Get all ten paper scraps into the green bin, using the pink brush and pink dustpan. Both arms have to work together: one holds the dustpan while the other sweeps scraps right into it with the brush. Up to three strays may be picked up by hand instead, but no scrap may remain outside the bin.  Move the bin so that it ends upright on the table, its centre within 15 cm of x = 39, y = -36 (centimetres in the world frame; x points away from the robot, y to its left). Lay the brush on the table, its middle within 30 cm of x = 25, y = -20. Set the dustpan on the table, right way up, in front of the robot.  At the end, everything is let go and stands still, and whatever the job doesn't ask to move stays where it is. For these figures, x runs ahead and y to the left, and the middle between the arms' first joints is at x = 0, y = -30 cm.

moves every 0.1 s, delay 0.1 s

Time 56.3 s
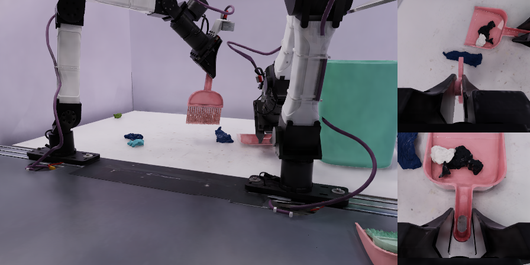C513 R552560496498559581600501502025 L515514523569566531528515405008

L501496501
L501502501
L500505500
L501504500
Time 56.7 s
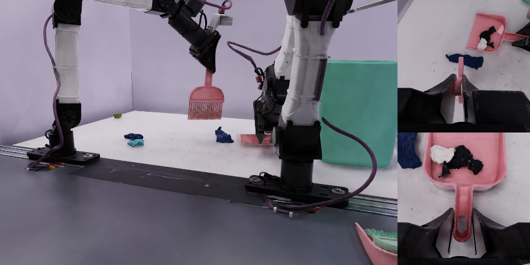C513 R552560496498559580600501502025 L515511524571563533529516406008

L501504500
L500504500
L500504500
L501504500
L500504500
L500504500
L500504500
L500503500
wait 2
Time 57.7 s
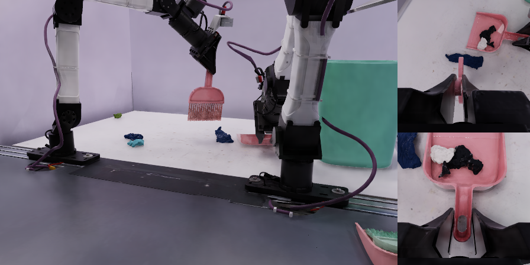C513 R552560496498559580600501502025 L515512524570563532529516406008

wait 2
R500496500 L491500502501497501493
R500494499 L483500504502495501493
R500488498503500500490 L464501507504491502493
R500481496506500500490 L447501509505487502493
R495474494509496499490 L430495510507483501493
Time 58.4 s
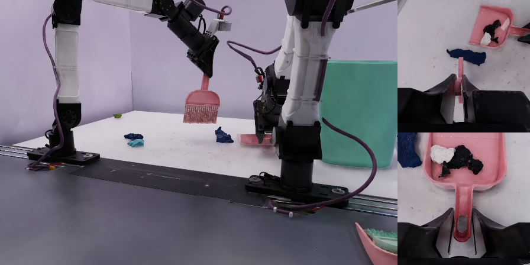C513 R552560495498559580600501502025 L510515525566566535532517407008

R491469492511493499490 L424489512509481500493
R482477487508484498490 L421492512509481500493
R475486483504477498490 L420498513508481502494
R469495482501472497490 L420505513507481504494
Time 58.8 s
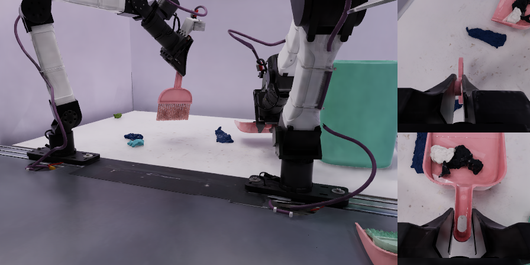C513 R550551493493551586600500508025 L488513528559563551547525415008

R466500482499470496490 L420507512507481505494
R464500484499469496490 L422508512507482505493
R464498487500468496490 L423508513508483504494
R461495491501468496490 L432514512507485503494
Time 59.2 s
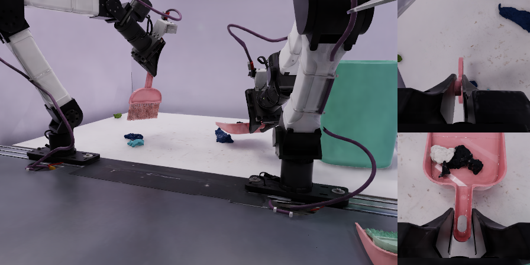C513 R542551488474553581595498532025 L464514532546560565562531428008

R459489496503467497490 L442520511506487503493
R457486501504467497490 L461521506504491503493
R457484503504467497490 L476517505503495502493
R455485504504467497490 L491507504503498500493
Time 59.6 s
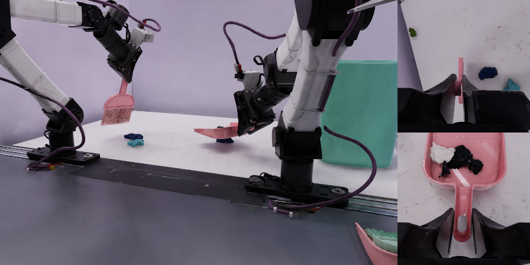C513 R532552486454556569582497557025 L445520533532560573571536439008

R453486505503467498490 L498501504503499499493
R452487506503467498490 L502498503503501498493
R451487506503467499490 L503498502503501498493
R450488507502468499490 L503499502503501498493
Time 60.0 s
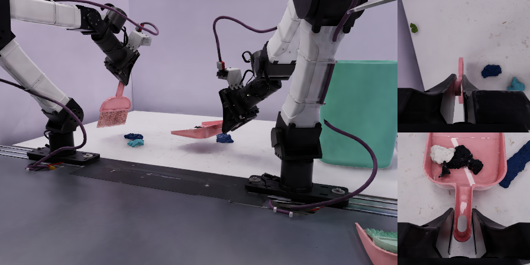C513 R520550488438558553562495578025 L443521534531560574571537441008

R449488508502469499490 L503499502503501498493
R457496508500476500490 L503499501
R467504507497482500490 L502498501
R480510503496489500490 L502498501
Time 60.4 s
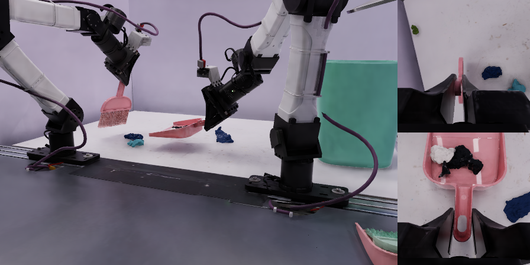C513 R508549491429560537542494590025 L443521534531558575571538441008

R487510502496493501490
R489505500497494502490
R490500500499495502490 L500502499
R490495501500495503490 L500502499
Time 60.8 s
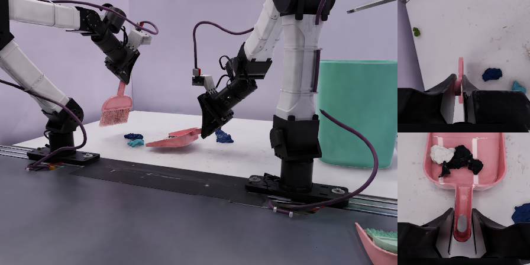C513 R506556492429564529538500593025 L443521535532557576572538442008

R490492500501495503490 L500502499
R490491500502495503490
R490492499502495503490
R490492499501495503490
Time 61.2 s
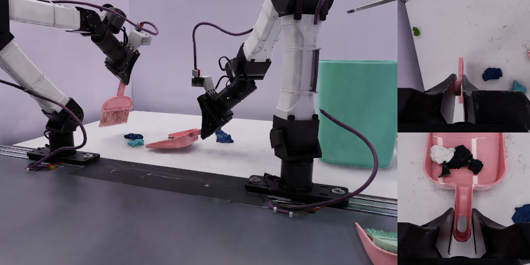C513 R506556493429565528537500593025 L443521535532557576572538441008

R490492499501495503490
R491493499501496503490
R494495498501497502490
R498499498
hold
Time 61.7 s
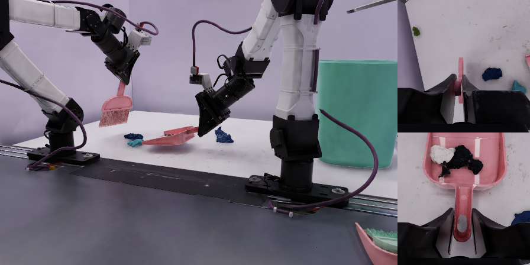C513 R503554493427563526534500594025 L443521535532557576572538441008

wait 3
R501501501
R500503502
R500507502501500500490 L500501499500499500493
R500512502 L500503499500498499493
R500515501 L503510497501497499493
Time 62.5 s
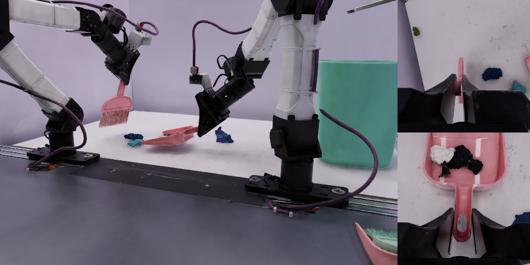C513 R503554493426562526533500594025 L443521535532557576571538441008

R501517499 L505515494501496498493
R501515498 L509519491502496498493
R501512499 L509520491502495497493
R501509499500501500490 L510516489503492497493
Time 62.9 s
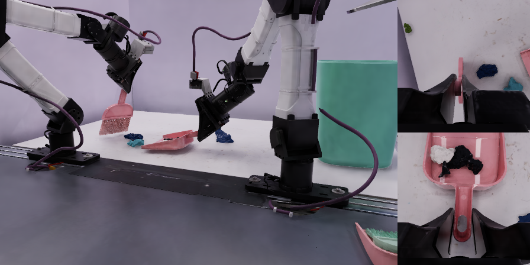C513 R503558493426562526533500594025 L446528531532559574570538439008

R501508499 L510512487503490497493
R501507498 L518508477501490497493
R501507498 L525505470500490497493
R501507497 L531503465499491497494
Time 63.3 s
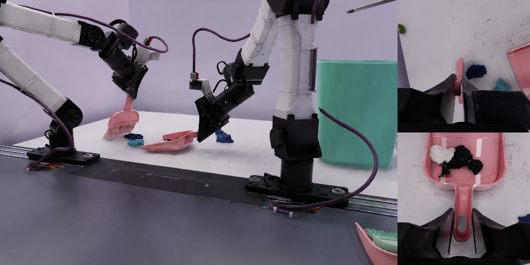C513 R503558493426562526533499594025 L452532525533556576570539441008

R501507497 L532501463498491498494
R501506498 L527494469497486494493
R501504499 L523491474496482490494
R501502500 L518489485495475488493
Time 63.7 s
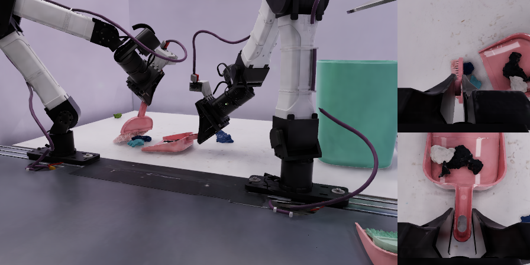C513 R503559492426562526533500594025 L466534512532559574570538439008

R501502499 L516490492495469489494
R501502499 L519491495495471489494
R501502499 L522491495494474488494
L517489495494483484494
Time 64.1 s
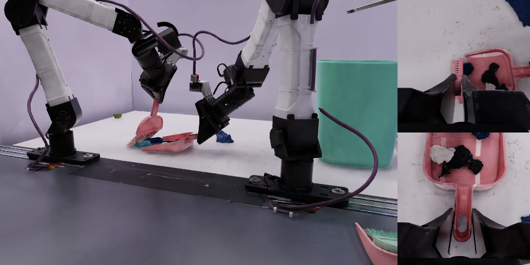C513 R503559493426562526533500594025 L474532509521560577585528454008

L513486496493489481494
L501481497494493485494
L495475498494495489494
L491460500497496495494
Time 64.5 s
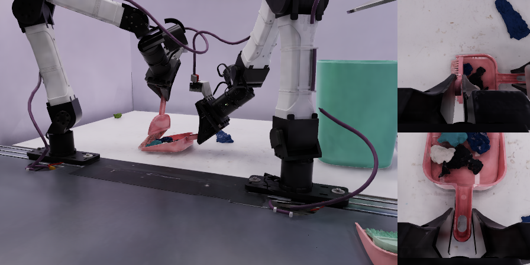C513 R503559492426562526533500594025 L478530508522561576591515462008

L488447503499497501494
L477451509504497510494
L464463515509497519494
L454484518511497526494
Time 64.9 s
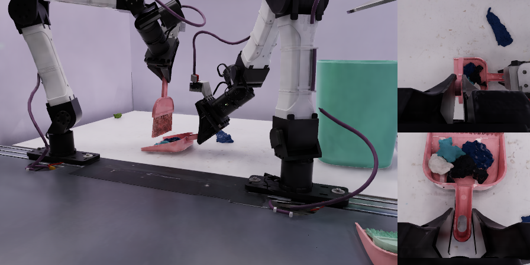C513 R503559492426562526533500594025 L479517507526561575592507462008

L450492520512497529494
L459492518511497523494
L467492516510497518494
L475492512508498513494
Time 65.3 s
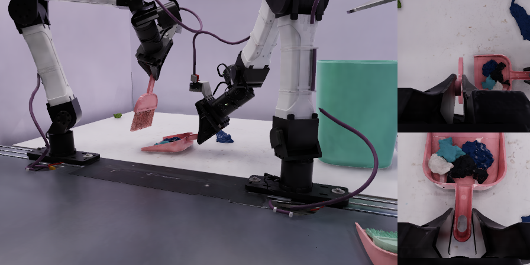C513 R503559492426562526533500594025 L470515510513561578589527463008

L480493510507498510493
L482494509506498509493
L483494508506497508493
L483494508506497507493
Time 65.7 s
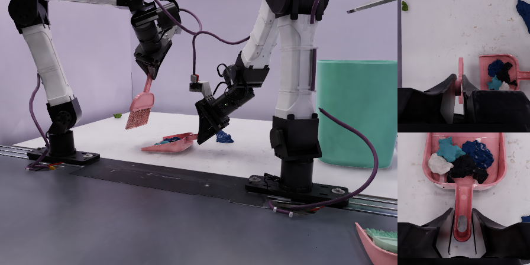C513 R503560492426562526533500594025 L468515511512560579588531463008

L483494508506497507493
L486495507505498506493
L489496505503498504493
L494497503502499503493
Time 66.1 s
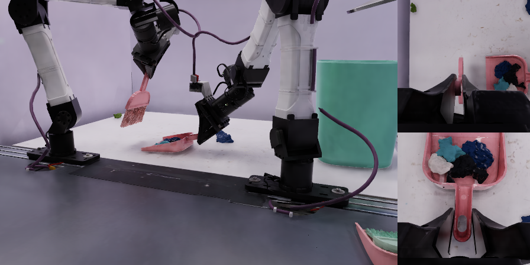C513 R503560492426562526533500594025 L465514513507558581587537466008

L497498501
hold
L502499499
L503500499
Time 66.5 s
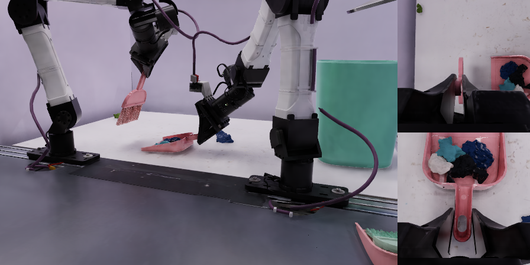C513 R503560492426562526533500594025 L463513513505556582586540468008

L503499499
L503500499
L503499499
L503500499
L503500499
L503499499
R499497502503499504490 L502499499
R497494504505498508490 L502499500
R498491502505498512490 L503499500
R497484501504498515490 L503500500499501498493
R496466506504499517490 L506499503498501494493
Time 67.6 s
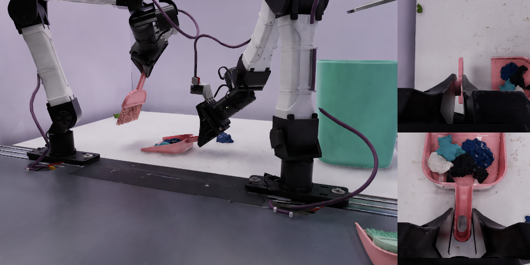C513 R504561491425560526533500594025 L463513513505556582586540468008

R494449512505500517490 L507499506496501490493
R508435505505508514490 L507498515493500480493
R523425497506515511490 L505497522490499472493
R537422488506522508490 L500498528488498466493
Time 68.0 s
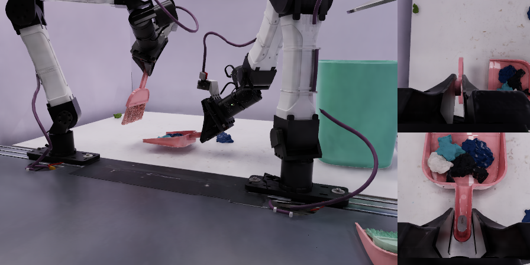C513 R506555491422555530539505592025 L464512517508558581590530469008

R545431478503526505490 L501500531488498462493
R547446474499528503490 L504504532488499460493
R548454474496528502490 L508506532488500458493
R548456477496528502490 L511508532489501456493
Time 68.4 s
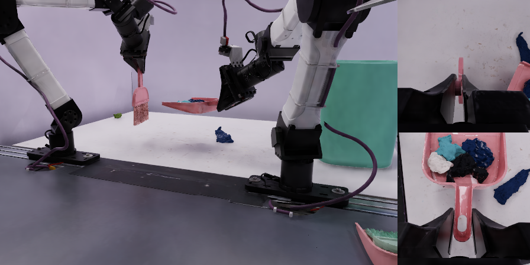C513 R518535487429548551558500581025 L457511527516560578598500480008

R547453481497528501490 L513507532491502455493
R546445488501527501490 L513509532493501453493
R545441492503526501490 L514508532495501452493
R546442494503524500490 L514509532497500451493
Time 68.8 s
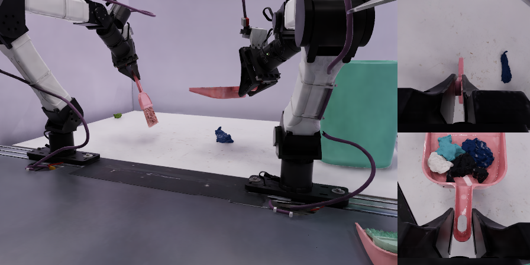C513 R535522480449551569581503558025 L450519539529561574592461496008

R546444495503523500490 L514509533499499451493
R547447496504521500490 L515512532500499453493
R548449497505520500490 L514514530500499456493
R550453498504518499490 L514511526502500459493
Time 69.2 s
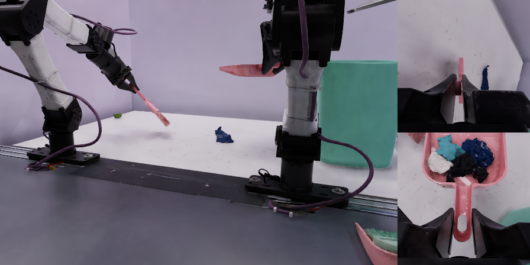C513 R550507479469551580594502535025 L447531549541553574570430512008

R549454499504515499490 L514507523503500462493
R548456495505513498490 L514503520505500465493
R547458491505511498490 L513501517506500467493
R545463484504511497490 L512500514507500470493
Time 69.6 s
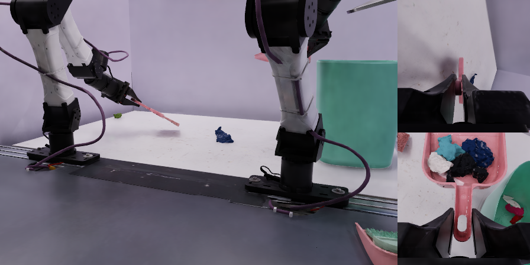C513 R569499478489554583599504511025 L447543556548546575545414524008

R543465478503511497490 L511500512508500472493
R542470472502512496490 L511504508508501477493
R540473468501513496490 L510509505508502481493
R535477466499514496490 L507510500507503487493
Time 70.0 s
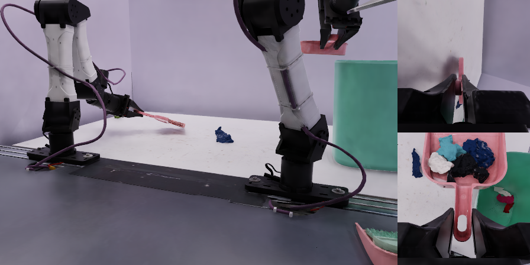C513 R585493471505557582600504491025 L448554561552539576526408530008

R531479465498516496490 L506509496507504491493
R525483466490518496490 L504502493507504494493
R523487466482521496490 L503503491504504496494
R514490478474518496490 L502502489502504497494
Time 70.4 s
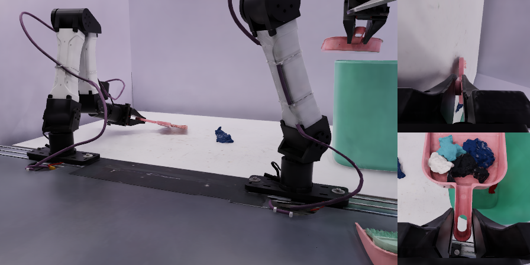C513 R596490460519562576596504473025 L450559562554533577519406527008

R506495488471515497490 L502502488501504498494
R497501500472515500490 L502501488500504498494
R495507504475519503490 L502501488500504498494
R493517506479525508490 L501501488500504498494
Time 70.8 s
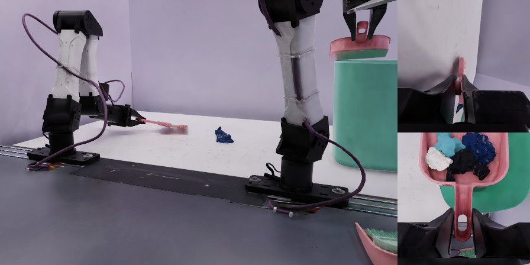C513 R597489460527581552593492464025 L450559563554531578518405526008

R493521508484530510490 L501501488500504498494
R493524509489535512490 L502501489500504498494
R494524511493538512490 L503500492500503499494
R495524511495541511490 L503500495
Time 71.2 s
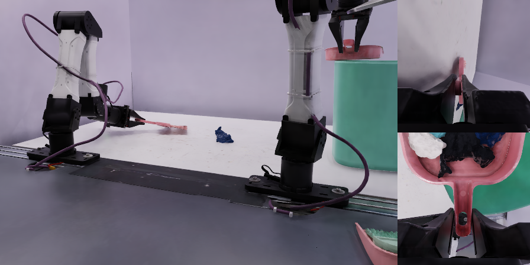C513 R593497465524592530585495447025 L449560561556531577517405526008

R496529513495542512490 L502499498
R499532513494539512490
R502533511493535512490
R505528508494526509490
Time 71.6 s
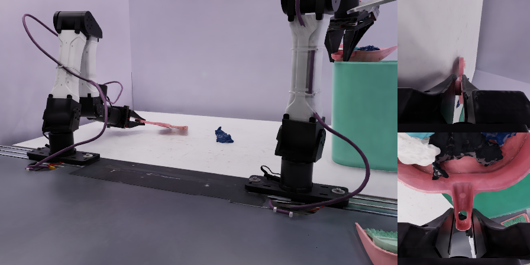C513 R590503468521596519561502421025 L450560559557531576516405526008

R508529507493518508490
R508527505493512506490
R508525503492508505490
R507524503492506505490
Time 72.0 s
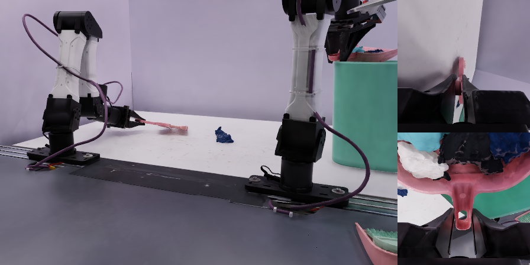C513 R590503470521596518550505414025 L450560559557531576517405526008

R508524502492505505490
R508524502492505505490
R507524502492505505490
R507524502492504505490
R507524502492504505490
R507524502492504505490
R507524502492504505490
R507524502492504505490
R507524502492504505490
R507524502492504505490
R500500500500500500490 L500500500
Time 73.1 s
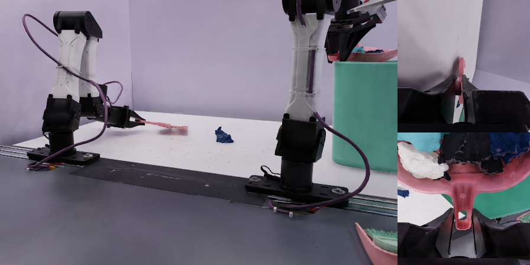C513 R590503470521596518549506413025 L450560559557531576517405526008

hold
R500502499
R502505499
R502505499
R502505499
R502505500
R502505500
R502505499
R502505499
R502503500499501501490
R502500500500500500490
R503495502502498499490
R505490504504497498490
R508484509506494496490
R511478514508491495490
R504474519511487494490
R496472521512483495490
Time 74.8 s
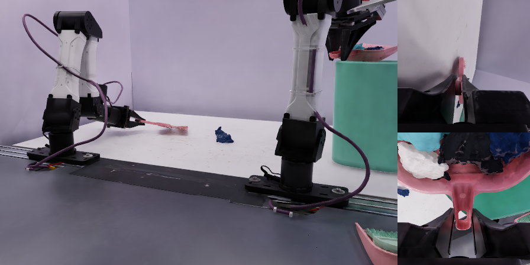C513 R591501472521595521553506415025 L450560559557530576517405525008

R481477521510479496490
R469481524509476497490
R459487525507476498490
R455488524507477499490
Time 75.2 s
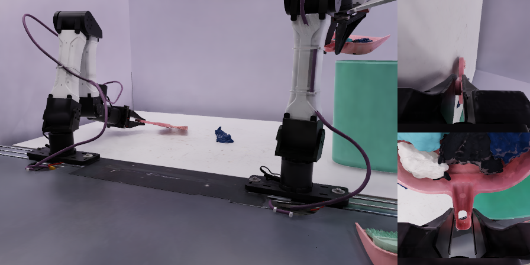C513 R588497476520594528565508425025 L450560560557530576517405525008

R453488521507480499490
R451488519507481500490
R450488516507480500490
R450487514507481500490
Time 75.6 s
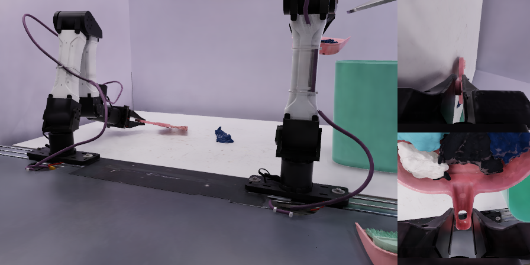C513 R571497483511594532583509445025 L450560560557530576517405525008

R451487513507480501490
R452486513507478501490
R458492517507477501490
R463498522507476501490
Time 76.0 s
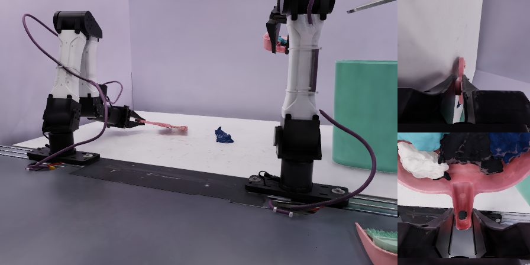C513 R555497485503594534593510465025 L450560560557530577517405525008

R477518522503482501490
R488534521501488500490
R500548516497494499490
R506549514498497498490
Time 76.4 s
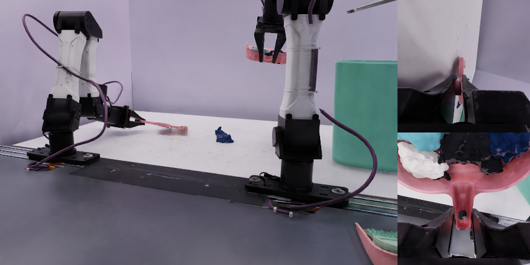C513 R549506487498596527598508480025 L450560560557530577517405525008

R510547516500498497490
R515547517500499496490
R519548518500500496490
R521551519499501495490
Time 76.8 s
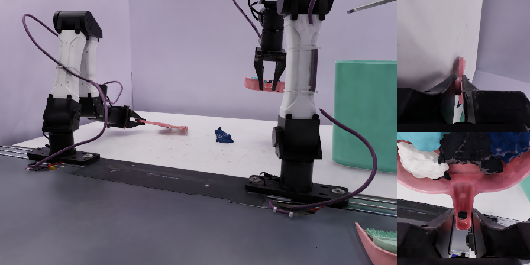C513 R549522486498599516598505482025 L450560560557530577517405525008

R523554519498501495490
R522555519498500494490
R521552518497499495490
R520550516497499496490
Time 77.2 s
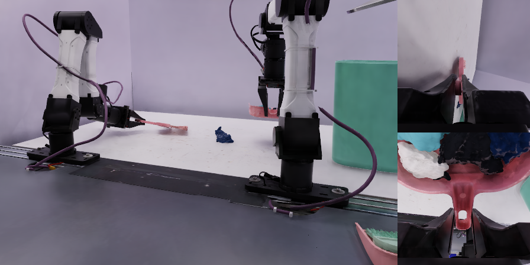C513 R554540486502600505598499481025 L450560560557530577517405525008

R519542512497498497490
R518536508497497499490
R514528506497497499490
R512523506498497500490
